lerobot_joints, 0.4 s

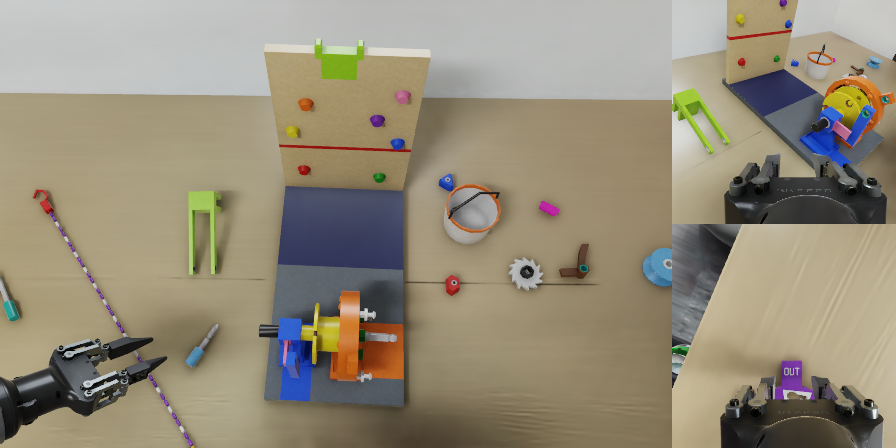R joints -22 -16 -50 111 -14 12 -45, 203 -515 24, 1 -2 -100, 91 41 0, 39. L joints 15 18 53 -123 -74 -2 28, 333 247 169, 48 -68 -56, -72 -67 20, 36. Camera 152 1 913, 45 0 -90, 0 -100 0
{"right_j1.pos": -21.7, "right_j2.pos": -15.9, "right_j3.pos": -49.6, "right_j4.pos": 111.3, "right_j5.pos": -14.4, "right_j6.pos": 12.3, "right_j7.pos": -44.7, "right_grip.pos": 38, "left_j1.pos": 14.7, "left_j2.pos": 17.9, "left_j3.pos": 52.7, "left_j4.pos": -123.1, "left_j5.pos": -73.6, "left_j6.pos": -1.7, "left_j7.pos": 28.5, "left_grip.pos": 35}

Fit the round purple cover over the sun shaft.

{"right_j1.pos": -22.1, "right_j2.pos": -15.1, "right_j3.pos": -50.0, "right_j4.pos": 110.8, "right_j5.pos": -14.9, "right_j6.pos": 11.8, "right_j7.pos": -44.2, "right_grip.pos": 39, "left_j1.pos": 14.7, "left_j2.pos": 17.9, "left_j3.pos": 52.7, "left_j4.pos": -123.1, "left_j5.pos": -73.6, "left_j6.pos": -1.7, "left_j7.pos": 28.5, "left_grip.pos": 35}
